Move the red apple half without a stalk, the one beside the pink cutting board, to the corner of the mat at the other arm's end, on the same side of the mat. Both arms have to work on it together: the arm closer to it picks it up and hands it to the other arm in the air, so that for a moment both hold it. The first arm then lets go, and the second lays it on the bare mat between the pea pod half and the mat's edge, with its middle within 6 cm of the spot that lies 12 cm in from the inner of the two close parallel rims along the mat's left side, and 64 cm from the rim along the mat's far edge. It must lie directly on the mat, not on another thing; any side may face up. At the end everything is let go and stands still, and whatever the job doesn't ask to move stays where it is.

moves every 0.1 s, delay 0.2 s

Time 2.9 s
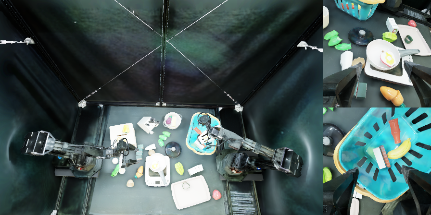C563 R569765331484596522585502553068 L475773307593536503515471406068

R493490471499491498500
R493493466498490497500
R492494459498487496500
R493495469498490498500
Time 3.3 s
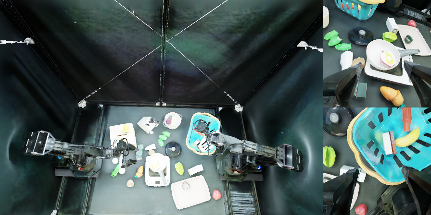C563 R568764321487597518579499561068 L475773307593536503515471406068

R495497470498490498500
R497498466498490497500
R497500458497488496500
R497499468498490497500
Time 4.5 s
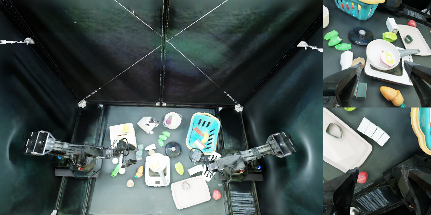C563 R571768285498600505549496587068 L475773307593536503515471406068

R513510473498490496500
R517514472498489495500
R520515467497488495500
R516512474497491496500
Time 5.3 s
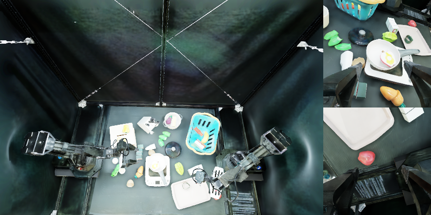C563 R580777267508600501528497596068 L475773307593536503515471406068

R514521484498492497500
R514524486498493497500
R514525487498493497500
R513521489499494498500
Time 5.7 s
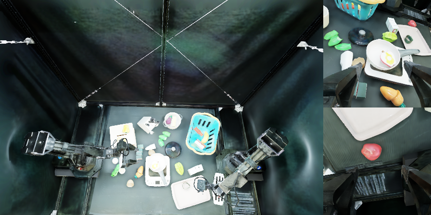C563 R586786260513599499517499598068 L475773307593536503515471406068

R510517491499495499500
R508514493499496499500
R506512495
R505510496
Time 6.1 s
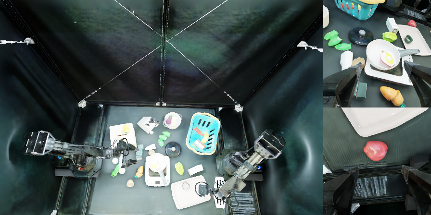C563 R589792258514599498513500599068 L475773307593536503515471406068

R505508497
R505508498
R505507498
R504507498
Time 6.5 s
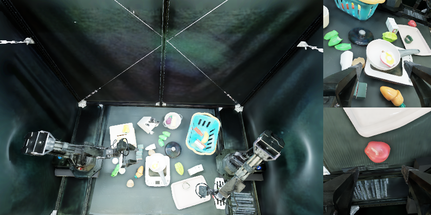C563 R590795257515599498512500599068 L475773307593536503515471406068

R504506498
R503504498
R503502499
R502500498
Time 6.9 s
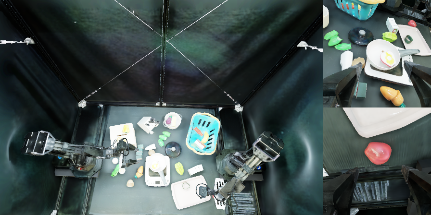C563 R591797256515599498512500599068 L475773307593536503515471406068

R502500499
hold
hold
hold
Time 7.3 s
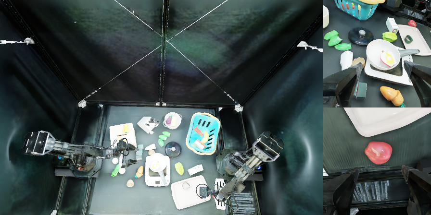C563 R591797256515599498512500599068 L475773307593536503515471406068

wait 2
R498510499
R498520497
R498521498
R499519498
R500516499
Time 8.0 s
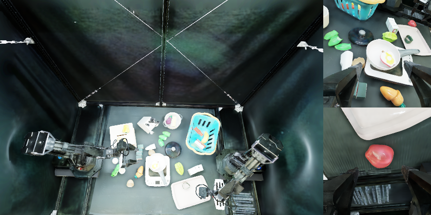C563 R591802256515599498513500599068 L475773307593536503515471406068

R501513500
R502511500
R502509500
R501508500
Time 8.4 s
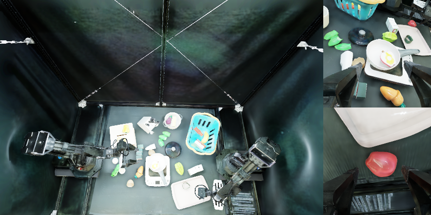C563 R591807255515599498513500599068 L475773307593536503514471406068

R502507501
R503507502
R503505502
R502504502
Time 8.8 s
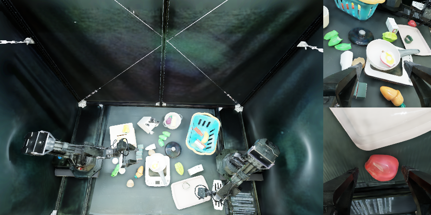C563 R592810256515599498513500599068 L475773307593536503514471406068

R502503502
R501502501
hold
hold
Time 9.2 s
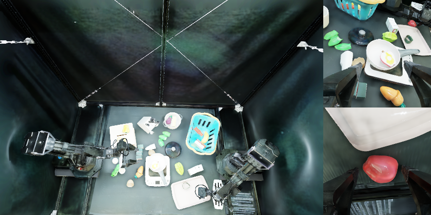C563 R592810256515599498513500599068 L475773307593536503514471406068

hold
hold
R500500500500500500472
R500500500500500500472
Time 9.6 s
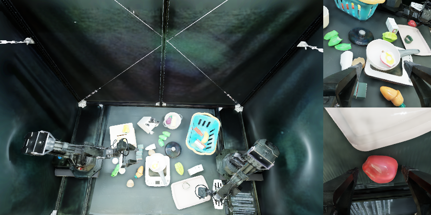C563 R592811256515599498512500599068 L475773307593536503514471406068

R500500500500500500484
R499500500500500500487
R500500500500500500487
R499500500500500500487
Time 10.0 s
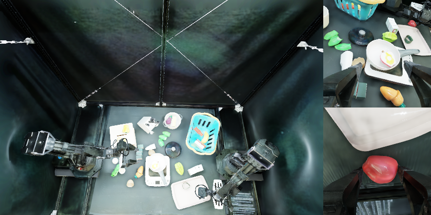C563 R592811256515599498512500599054 L475773307593536503514471406068

R500500500
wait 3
R498492500497501503490 L501498497502502498500
R497485501494502506490 L502495493505504497500
R494478501489502510490 L503493486509507495500
R491475501485502514490 L504491480512510494500
R489476500484502516490 L506490477514511493500
R489478500483502517490 L506491477515510493500
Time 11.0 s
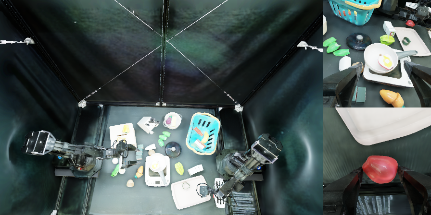C563 R591805256505599488512512599054 L477770304595530500506479403068

R487479500484502517490 L507492475515510492500
R486479500484502517490 L509491475514509492500
R485479501485502518490 L510491476515508492500
R483478501485502519490 L512490475515508491500
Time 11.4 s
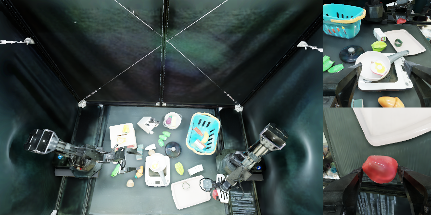C563 R587797256485594469509533594054 L479768296597522493493497400068

R481478500486503519490 L514490474515508491500
R479477500487504519490 L513491475515507491500
R476476501489504519490 L514492475515507491500
R472474501489504521490 L515493474516506491500
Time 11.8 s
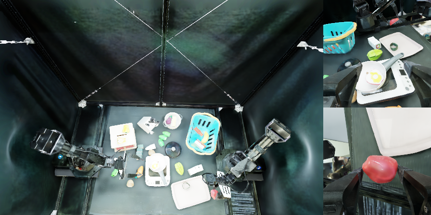C563 R582789256464581454503550586054 L483766288598515487485518403068

R466474501491505521490 L515495475516505491500
R463473501493506520490 L514495475515504491500
R472480501496505514490 L510495482509503493500
R471483501498504513490 L509496484508502494500
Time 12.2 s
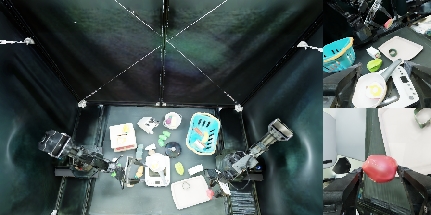C563 R572780257443564448493559580054 L487766280598509484481540410068

R465482500499505514490 L510496485510501494500
R461479500499506515490 L511496484510502493500
R458480501501506515490 L511497484510501493500
R456480500502506515490 L511497485509501493500
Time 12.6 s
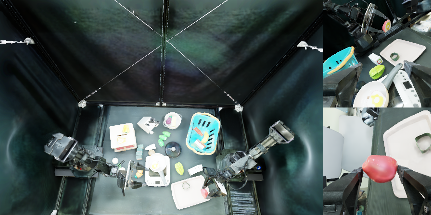C563 R562776257432554451489559580054 L490767275598505482482552416068

R453480499502507515490 L510498483509501493500
R466484500501506510490 L507497488506501495500
R465486500501506510490 L507497487507500495500
R460487501503506512490 L508497487508500494500
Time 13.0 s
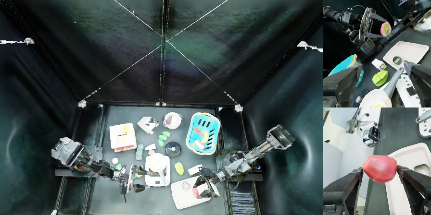C563 R550772258422546457485553583054 L494768271598500482485562423068

R453486501504507515490 L509498484509500493500
R466488501502505511490 L506497489506500495500
R467489501503505511490 L507497489506500494500
R461489501505506513490 L509497487508499493500
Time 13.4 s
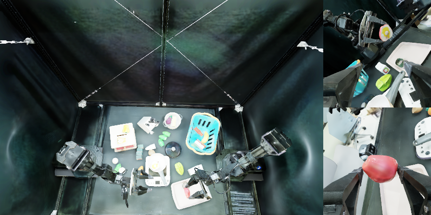C563 R537771258414537464484546587054 L496769267598497482490572431068

R457489502506507514490 L510498485509499493500
R458490502505507513490 L509498485508499493500
R463491503505506512490 L508498487507499493500
R468491502504505511490 L507497489506499494500
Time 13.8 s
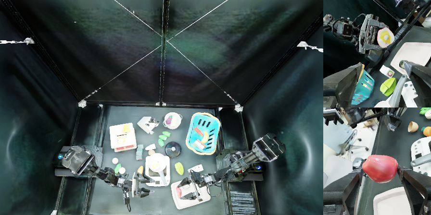C563 R526770258409530472484538591054 L499771264598493483496580440068

R473490501503504510490 L506496490504499495500
R478490501502504509490 L504496491503499495500
R485491502501503506490 L502495493501500496500
R487490501501502506490 L502494494501500497500
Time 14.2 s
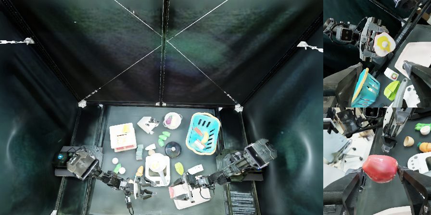C563 R518770259405522478485531594054 L501772261598488484501584446068

R487490501501502506490 L503494495501500497500
R487490502501502506490 L502494494501500497500
R488491502500502505490 L502493494501500497500
R488491501500502505490 L502495494
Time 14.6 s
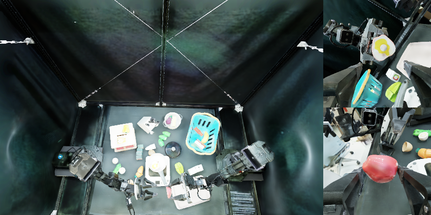C563 R515770259404520479485528595054 L502773261598487485503586449068

R488491501501502505490 L502494494501500497500
R489489501501502505490 L501494494501500497500
R491490502500502504490 L500493495
R494490502499501504490 L500493496
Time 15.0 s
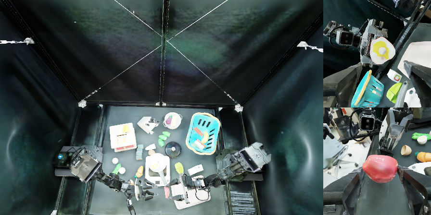C563 R513770259403518481486526596054 L503773260598486485505587451068

R495490502499501504490 L500493497
R495490502499501503490 L500493496
R496491501498501503490 L500494498
R497492501 L500494498
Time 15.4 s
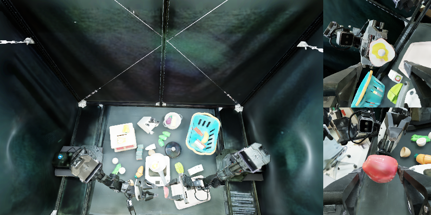C563 R512770259403517482486526596054 L503773259598486485505587451068

R498494500 L500494499
R499496500 L500495500
R500497500 L500497500
hold
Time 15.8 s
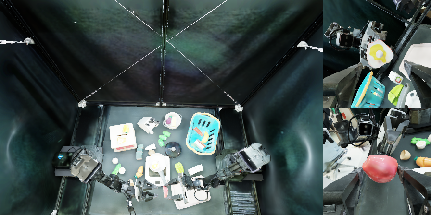C563 R511768259403515482486526596054 L503772259598485485506587451068

R500497500
hold
L503501501
L505501502
L507503503
L509504505
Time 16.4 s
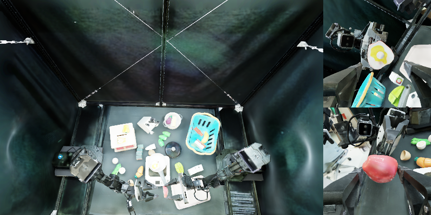C563 R511768259403514482486527595054 L503771258597484484506587450068

L509506507
L509507505
L509506503
L508506503
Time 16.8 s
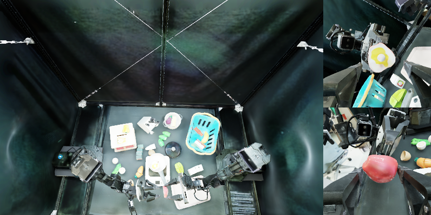C563 R511768259403514482486527595054 L506770259597483484507586450068

L509506504
L510506504
L509507504
L509506504
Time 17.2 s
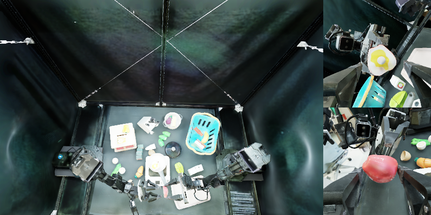C563 R511768259403514482486527595054 L508770258597483484507586450068

L509506503
L508505503
L508505503
L509504503
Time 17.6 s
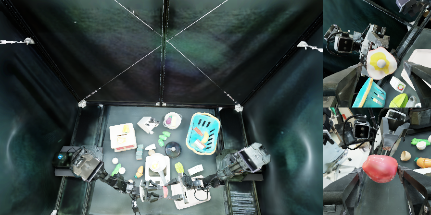C563 R511768259403514482486527595054 L510769258597483484507586449068

L508503503
L507503504
L505505504
L503505505
